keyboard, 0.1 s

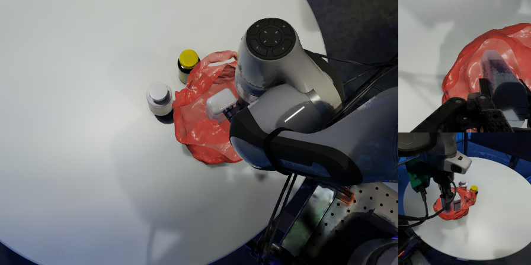R 106 1054 316, 1 100 -1, -83 1 -56, 30. Camera 1184, 0 97 25, 100 0 0

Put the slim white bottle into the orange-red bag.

> f4 x30
